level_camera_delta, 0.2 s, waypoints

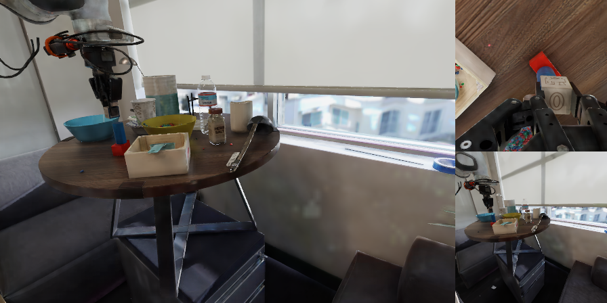R -325 115 654, 0 100 -1, -77 1 63, 30. Camera 240, -2 36 93, 100 5 0

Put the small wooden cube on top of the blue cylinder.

R506516509501500500470
